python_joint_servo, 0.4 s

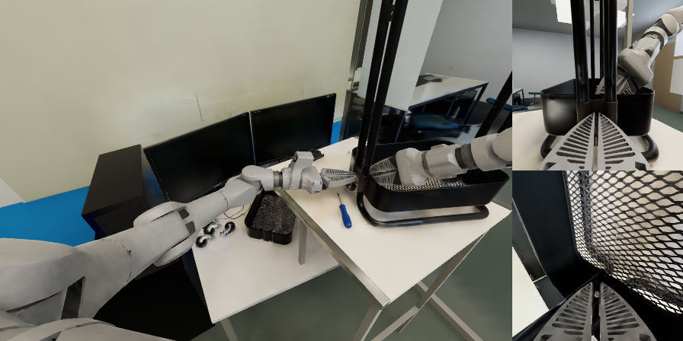R joints 73 -60 -155 -94 -154 -22 -11, 645 -175 105, 49 60 -63, -70 -15 -70, 11. L joints 6 23 55 -54 -45 -13 -53, 638 -131 105, 22 -97 -7, -98 -22 0, 3. Base. Head 13 36. Camera 46 35 547, 79 22 -58, 20 -98 -9
right.servo_j([1.268, -1.052, -2.703, -1.648, -2.695, -0.392, -0.188])
right.gripper.move(0.011)
left.servo_j([0.113, 0.400, 0.965, -0.937, -0.791, -0.232, -0.929])
left.gripper.move(0.003)
base.move(0.000, 0.000, 0.000)
head.move(0.222, 0.633)

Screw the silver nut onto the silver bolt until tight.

right.servo_j([1.273, -1.057, -2.707, -1.654, -2.698, -0.390, -0.187])
right.gripper.move(0.004)
head.move(0.224, 0.634)
